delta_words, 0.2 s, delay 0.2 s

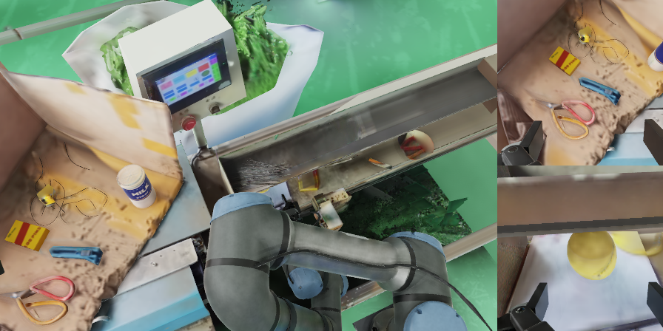R 58 1036 449, -27 37 89, 95 -2 30, 87. L -437 589 129, -16 88 45, 93 -2 37, 88. Camera 1062, 0 88 48, 100 0 0

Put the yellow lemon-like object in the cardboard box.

R left 16 down 7 away 53 cw 2 close 1
